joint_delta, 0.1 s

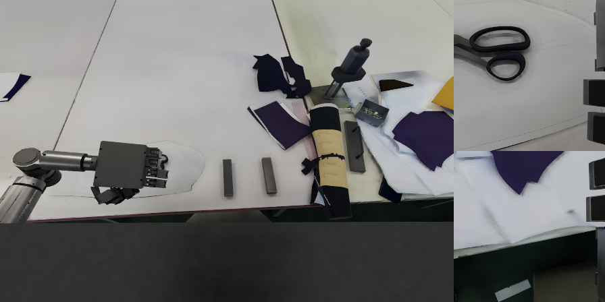R joints 159 -58 64 16 -24 -78 -99, 342 -891 232, 10 40 -91, 81 49 31, 64, tips -107 -39 151, -135 -104 151, -114 -126 153, -51 -80 41, -35 -101 42. L joints -88 -54 -87 85 -112 -88 -65, 257 284 133, 20 16 -97, 62 -78 0, 60, tips -108 49 146, -129 112 146, -107 131 149, -47 84 39, -29 104 40. Torso joints 14. Base. Head 0 61. Camera 38 2 763, 48 0 -88, 0 -100 -1

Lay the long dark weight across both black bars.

R500500500500500500500497t500500500i500500500m500500500r500500499l500500500 L500500500500500500500498t500501500i501499499r500500501l500500500 B501509511
